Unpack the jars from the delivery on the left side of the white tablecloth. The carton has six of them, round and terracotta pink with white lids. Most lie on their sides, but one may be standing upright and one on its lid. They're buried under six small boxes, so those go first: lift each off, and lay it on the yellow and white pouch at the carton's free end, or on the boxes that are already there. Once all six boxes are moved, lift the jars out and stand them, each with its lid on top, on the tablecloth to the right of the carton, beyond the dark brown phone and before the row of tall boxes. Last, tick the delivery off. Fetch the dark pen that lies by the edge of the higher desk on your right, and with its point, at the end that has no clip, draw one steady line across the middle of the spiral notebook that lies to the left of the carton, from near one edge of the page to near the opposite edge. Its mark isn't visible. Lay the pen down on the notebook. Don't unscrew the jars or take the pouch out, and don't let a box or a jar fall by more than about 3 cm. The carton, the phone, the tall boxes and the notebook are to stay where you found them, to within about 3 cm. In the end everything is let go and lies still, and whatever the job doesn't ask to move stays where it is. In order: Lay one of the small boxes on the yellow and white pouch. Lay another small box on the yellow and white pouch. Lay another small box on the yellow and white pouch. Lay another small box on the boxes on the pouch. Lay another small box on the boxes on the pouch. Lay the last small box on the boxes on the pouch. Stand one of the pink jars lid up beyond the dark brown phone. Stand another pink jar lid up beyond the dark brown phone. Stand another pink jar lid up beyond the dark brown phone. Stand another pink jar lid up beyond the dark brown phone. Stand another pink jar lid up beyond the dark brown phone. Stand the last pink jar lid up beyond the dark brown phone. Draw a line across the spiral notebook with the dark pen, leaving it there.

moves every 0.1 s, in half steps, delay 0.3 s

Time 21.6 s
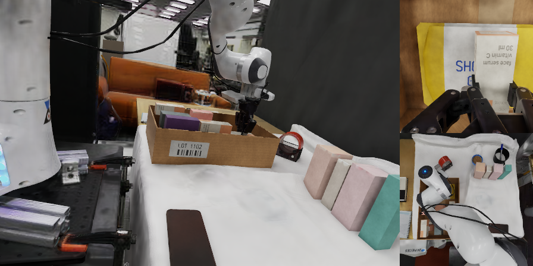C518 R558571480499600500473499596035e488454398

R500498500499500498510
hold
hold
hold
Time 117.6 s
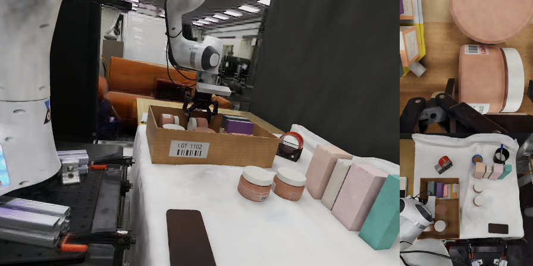C518 R513569494499600498404499473089e466437409

R503508505
R502508503
R501506502
R503504501
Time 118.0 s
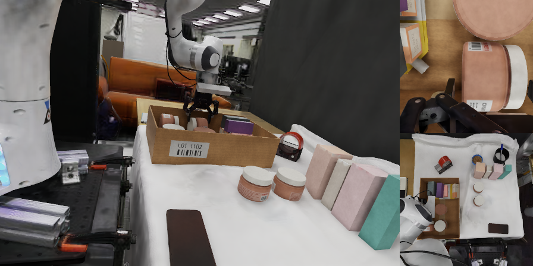C518 R514569495500600499404500473089e466437409

hold
hold
hold
hold
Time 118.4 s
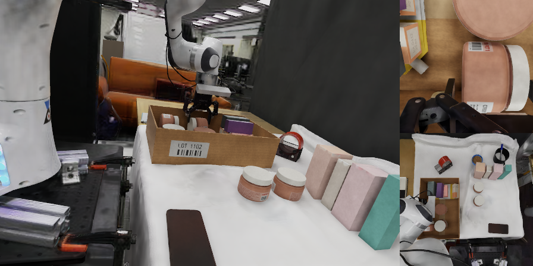C518 R514570495500600500404500473089e466438409

hold
hold
hold
hold
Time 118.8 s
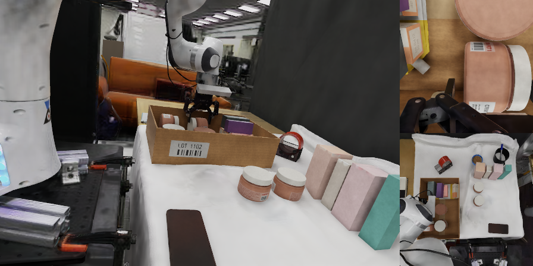C518 R514570495500600500404500473089e466438409

R497500499498500501460
R497500499498500501460
R497500499498500501460
R497500499498500501460
R497500499498500501460
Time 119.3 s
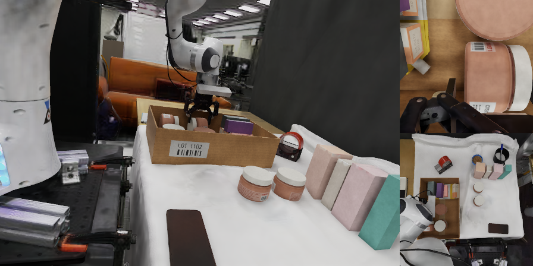C518 R514570496500600500404500473082e467438409

R496500498498500501460
R496500498498500501460
hold
hold
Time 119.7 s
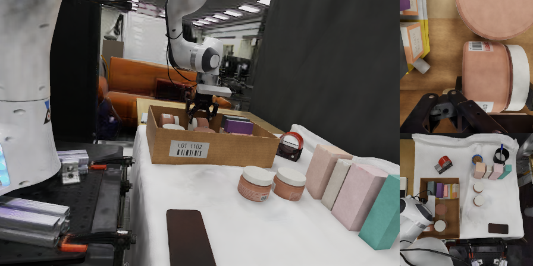C518 R514570496500600500404500473070e467438409

hold
hold
R494468490
R490436483
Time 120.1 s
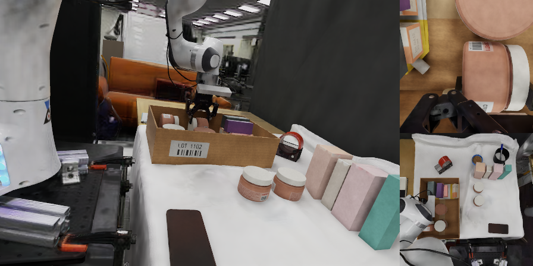C518 R514570496500600499404500473070e467438409

R490384476501502502490
R494336471504504502490
R498318443509516511490
R500318416513526518490
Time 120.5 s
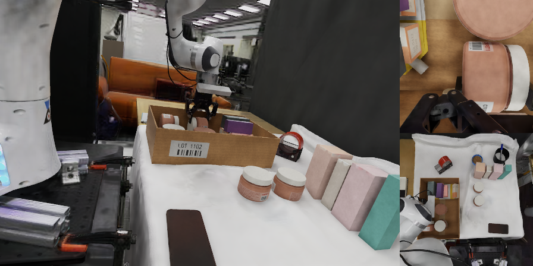C518 R514568495499600498404499473070e466436408

R504368371520540530490
R508416340526550538490
R510456321530556545490
R513474314531560547490
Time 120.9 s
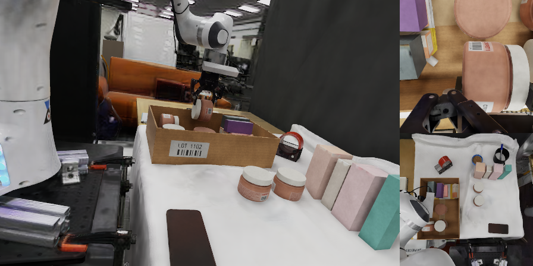C518 R515546491494600502402494482070e464425398

R515476320531562544490
R513472328532564541490
R512466334532564541490
R512462338532564541490
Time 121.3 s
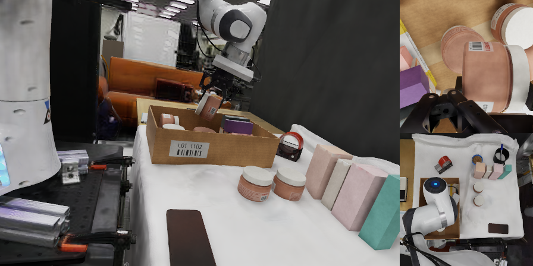C518 R520540467472594519405470510070e466415382

R516460338532564541490
R521462338532566541490
R525464340531568540490
R527464343531568540490
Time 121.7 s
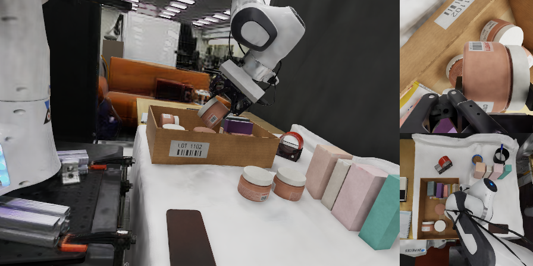C518 R523540442460581543423445533070e467411369

R526472351531566540490
R529478359530566538490
R527510390526556531490
R525542417520546525490
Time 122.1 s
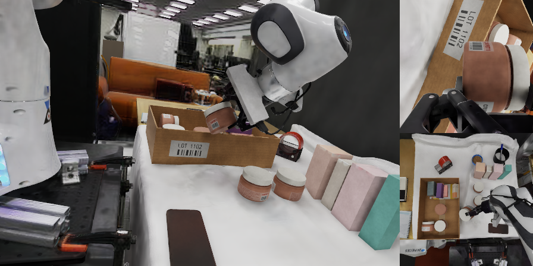C518 R527537416460564566454424545070e469410358

R518572456515532517490
R515590482511522510490
R517598497509516504490
R522602498506512499490
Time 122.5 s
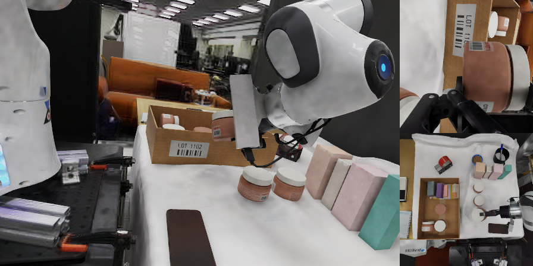C518 R530539398470549582481413545070e474413349

R526606496502512496490
R526606493502512496490
R524590493501510495490
R521574492501508495490
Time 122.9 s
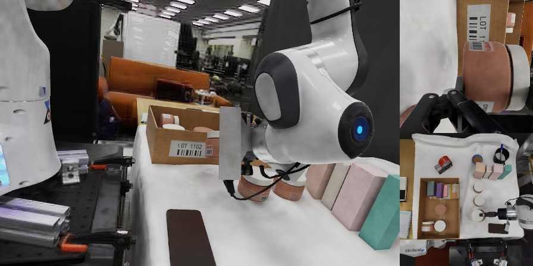C518 R528554397471544585488410542070e484421348

R518556491500508493490
R517544490500508493490
R517526490499508491490
R519514489498508492490
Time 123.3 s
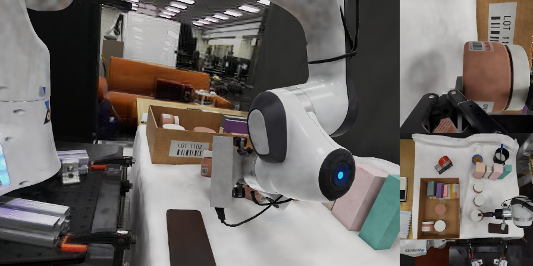C518 R528566397471543586490410542070e492430347

R520506490498508492490
R521502492498508492490
R518502491498508492490
R516502492498508492490
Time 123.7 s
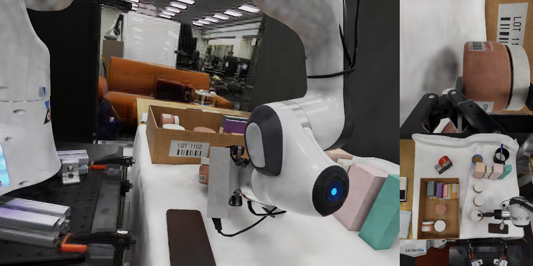C518 R527571397471542586490409541070e494434347

R512500493499508494490
R506498494500506496490
R500496496
R495496499
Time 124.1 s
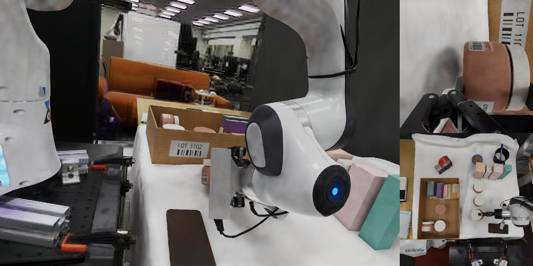C518 R529572396474543586489410542070e495434347

R494494501
R495494503
R497494502
R500494500
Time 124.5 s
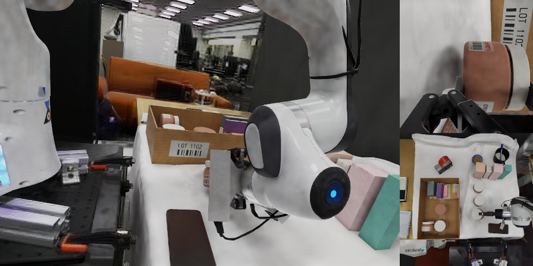C518 R530572395476543587489410542070e494434346

R499494498
hold
hold
hold
